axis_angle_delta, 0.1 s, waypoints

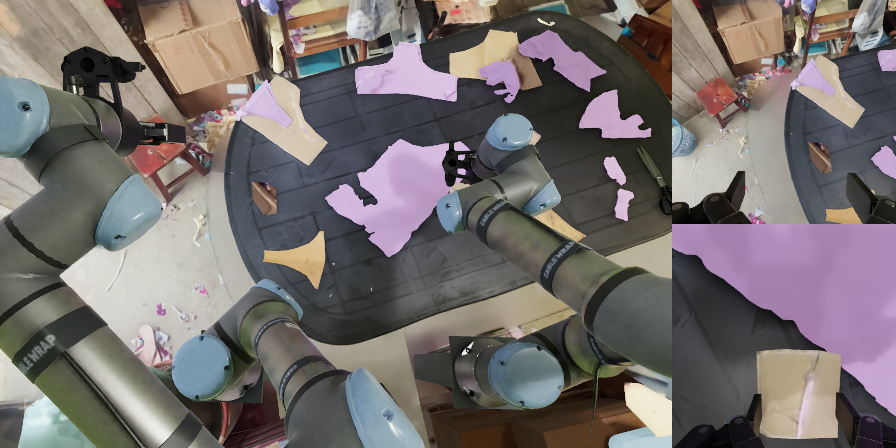R 439 -287 68, 1 -5 -100, 100 -9 1, 66. L 374 375 437, 46 1 -89, 2 -100 -1, 87. Camera 22 51 1026, 32 1 -95, 2 -100 0

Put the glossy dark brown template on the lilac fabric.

right position: 7.6 5.3 -1.0; rotation: 0.03 0.05 1.00 23.9; gripper: 5.6
